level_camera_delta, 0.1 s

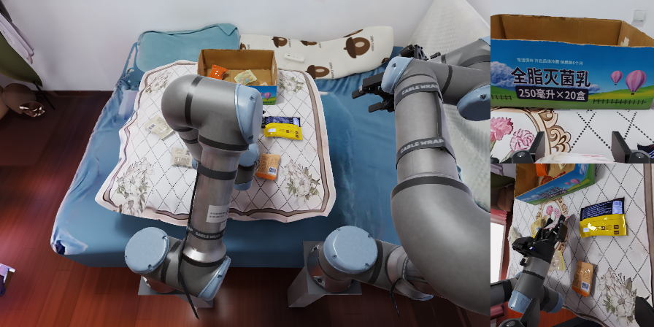R 322 602 579, -65 72 23, 75 67 1, 88. L -12 860 769, 0 42 91, 100 0 0, 65. Camera 931, -2 85 53, 100 2 0

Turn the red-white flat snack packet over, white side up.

R500500500500500500499 L500511475494500500501
